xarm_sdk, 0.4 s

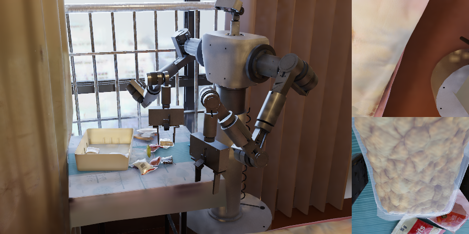R 346 -65 95, 0 0 -100, 87 -50 0, 66. L 487 422 136, 2 -2 -100, 1 -100 2, 94. Camera 1296 1410 860, -53 -78 -34, -83 56 0
right.set_servo_cartesian([346.4, -64.9, 94.9, 179.8, -0.1, 60.0])
right.set_gripper_position(593)
left.set_servo_cartesian([487.0, 421.9, 135.6, 179.1, -1.4, 0.5])
left.set_gripper_position(848)

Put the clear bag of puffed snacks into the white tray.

right.set_servo_cartesian([417.3, -97.6, 146.1, 178.0, -2.4, 59.4])
right.set_gripper_position(573)
left.set_servo_cartesian([486.9, 422.0, 135.4, 179.1, -1.4, 0.5])
